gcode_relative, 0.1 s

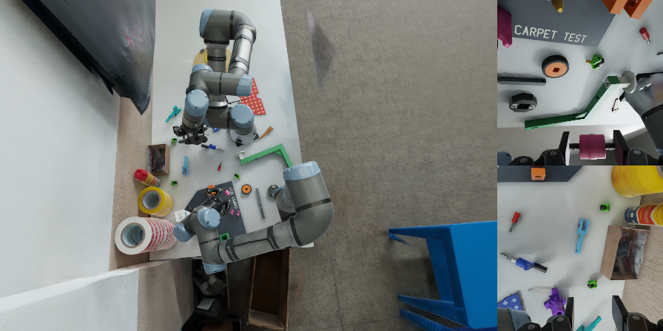R 276 -257 348, 28 -12 -95, 94 -17 29, 39. L 229 17 197, -68 -34 -64, 24 -94 25, 44. Camera 219 244 1429, -11 -24 -96, -91 42 0

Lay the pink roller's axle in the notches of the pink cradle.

T1 G91 G1 X0.3 Y4.5 Z-1.2 A-0.3 B-0.5 C0.6 S39.9
T2 G91 G1 X0.6 Y0.7 Z0.0 A0.0 B0.6 C0.7 S3.6
